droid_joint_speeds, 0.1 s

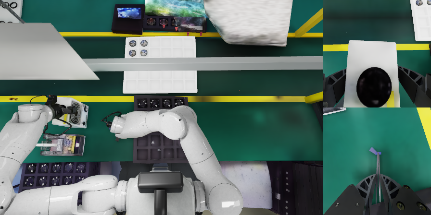R joints -171 116 138 -78 132 32 -15, 273 233 34, 8 25 -96, 97 -26 1, 9. L joints 86 27 -57 -102 -109 38 -7, 366 500 176, 35 -2 -94, -1 -100 1, 88. Camera 154 -1 1113, 23 0 -97, 0 -100 0

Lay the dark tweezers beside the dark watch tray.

[-0.04, 0.02, -0.02, 0.02, -0.01, -0.02, 0.00, 1.00, 0.14, 0.03, -0.04, 0.03, -0.03, -0.10, -0.03, 0.48]
